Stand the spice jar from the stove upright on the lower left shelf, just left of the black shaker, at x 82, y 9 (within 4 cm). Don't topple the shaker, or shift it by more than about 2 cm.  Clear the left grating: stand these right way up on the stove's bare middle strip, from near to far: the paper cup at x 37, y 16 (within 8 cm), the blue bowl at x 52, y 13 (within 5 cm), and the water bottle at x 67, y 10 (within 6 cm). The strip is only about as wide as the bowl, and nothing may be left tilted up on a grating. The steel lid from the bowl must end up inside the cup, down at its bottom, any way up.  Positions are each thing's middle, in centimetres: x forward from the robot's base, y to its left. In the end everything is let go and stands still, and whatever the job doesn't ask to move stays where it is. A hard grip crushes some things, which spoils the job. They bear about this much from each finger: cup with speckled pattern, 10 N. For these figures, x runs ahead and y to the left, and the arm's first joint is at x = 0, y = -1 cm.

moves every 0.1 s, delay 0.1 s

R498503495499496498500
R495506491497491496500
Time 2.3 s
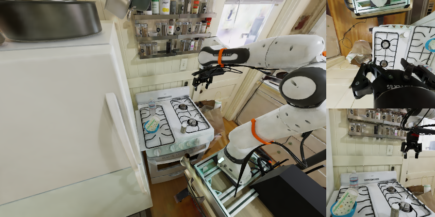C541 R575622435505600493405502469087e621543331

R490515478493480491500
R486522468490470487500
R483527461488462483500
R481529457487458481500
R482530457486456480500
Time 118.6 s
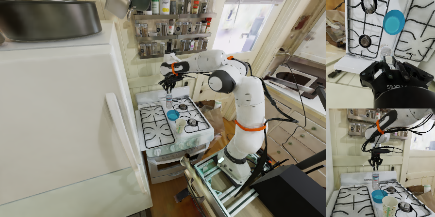C541 R517654476505600498411504454027e581563380

R497505500501498505490
R497505500501499504490
R497505500501499504490
R497505500501499504490
R497505500501499504533
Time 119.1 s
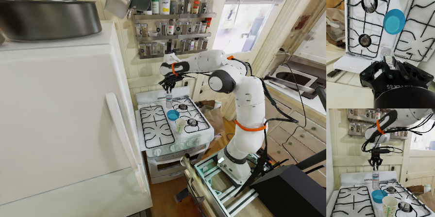C541 R516654477505600499412504453027e581563380

R497505500501499504533
R497505500501499504533
R498503499500499504525
R499500498500499503516
R500497498499500502507
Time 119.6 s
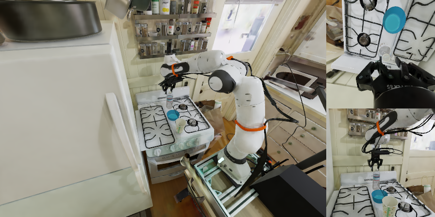C541 R516657477503600499412502453057e581563380

R501496498
R501495498
R501497498
R501498498
R501500498
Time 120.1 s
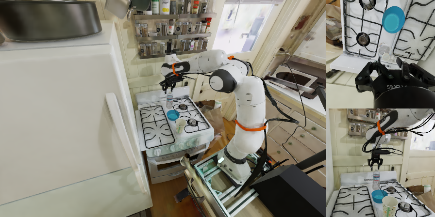C541 R515656477501600499412500453060e582563380

R501501499
hold
R501496499
R501491500
R502478499
R502467498
R510459490
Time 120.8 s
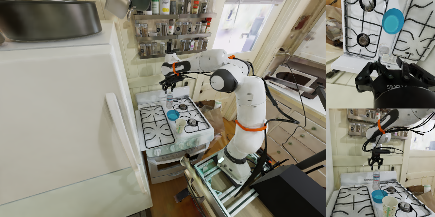C541 R516653476501600498412500453060e583561379

R517456482
R524460475
R530465470
R528476474
R525484479502500498500
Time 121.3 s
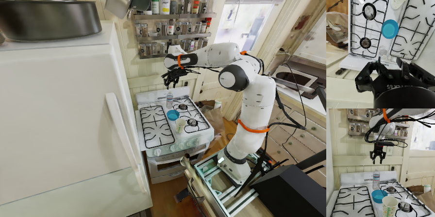C541 R521639469499600497412498453060e589555373

R518493487502500497500
R512499494502499497500
R508502500503499497500
R505503503503499497500
R504502505503500497500
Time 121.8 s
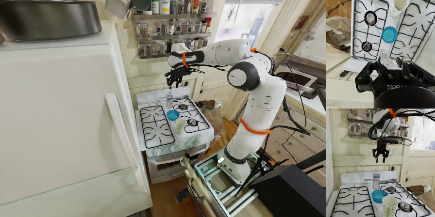C541 R525635464498600496412497453060e594551368

R503501506503500497500
R501500506503500498500
R499500504
R499500503
hold
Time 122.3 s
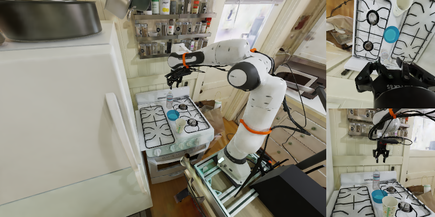C541 R526636465501600499412500452060e594551368

hold
hold
hold
hold
hold
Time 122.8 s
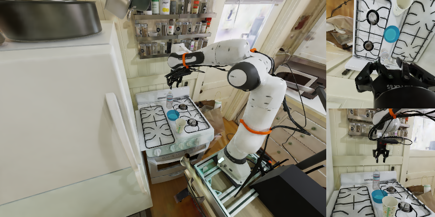C541 R526636465501600499412500453060e594551368

hold
hold
hold
hold
hold
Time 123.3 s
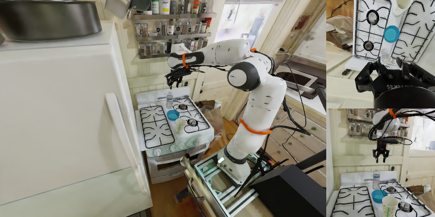C541 R526636465501600499412500453060e594551367

hold
hold
hold
hold
hold
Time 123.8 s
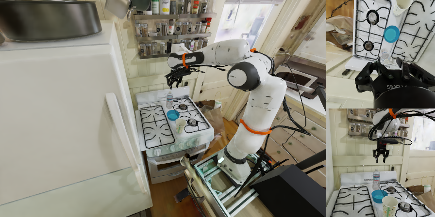C541 R526636465501600499412500453060e594551368

hold
hold
hold
hold
hold
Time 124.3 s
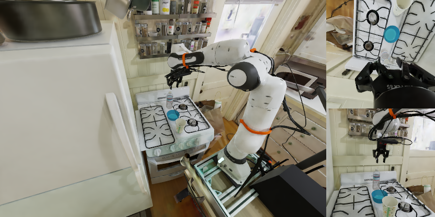C541 R526636465501600499412500453060e594551368

done
